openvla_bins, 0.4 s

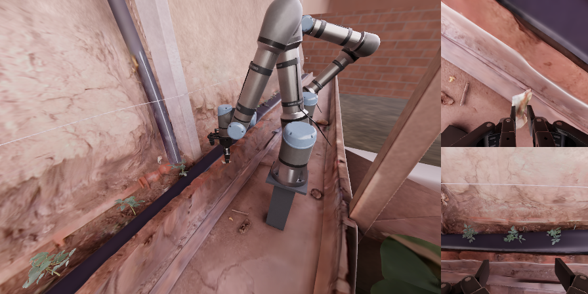R 282 -619 1202, -42 64 64, 47 -45 76, 88. L 38 78 988, 6 87 50, -6 -49 87, 19. Camera 690, 0 -86 -50

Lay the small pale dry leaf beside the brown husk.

128 128 128 128 128 128 255 111 196 86 130 87 97 1
